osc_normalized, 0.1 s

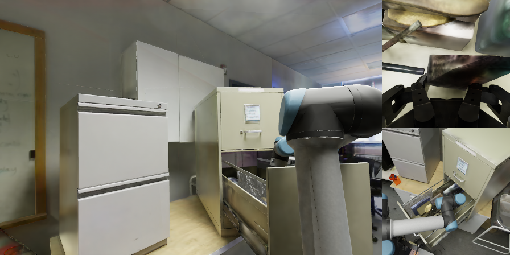R 469 -306 212, 11 28 -95, 95 -33 1, 52. Camera -27 518 539, 80 -59 3, -59 -80 -2

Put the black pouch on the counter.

[0.011, -0.017, 0.029, -0.008, 0.004, 0.000, 0.72]
